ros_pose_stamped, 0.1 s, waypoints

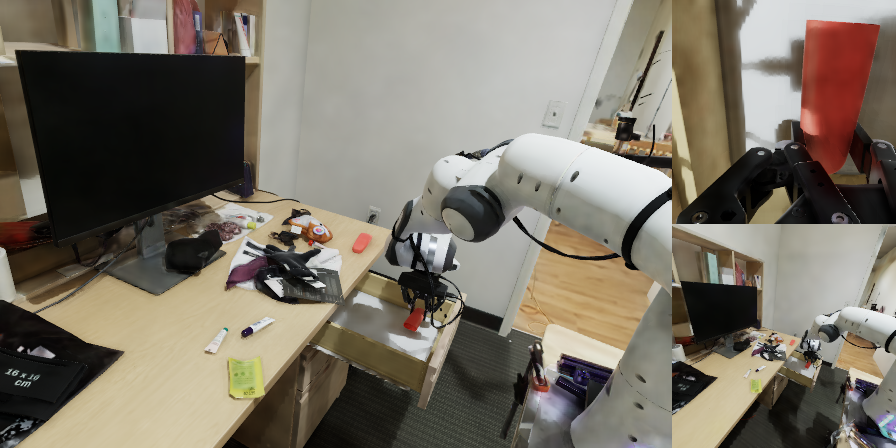R 459 -467 -165, -1 -5 -100, 99 11 -2, 37. Camera 183 597 597, 45 -79 -42, -83 -54 12
pose: {position: {x: 0.4592, y: -0.4668, z: -0.1649}, orientation: {x: 0.669, y: 0.743, z: -0.021, w: 0.012}}
gripper: {position: 0.0366}

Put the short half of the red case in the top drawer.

pose: {position: {x: 0.4691, y: -0.4764, z: -0.1840}, orientation: {x: 0.675, y: 0.737, z: -0.015, w: 0.024}}
gripper: {position: 0.0000}
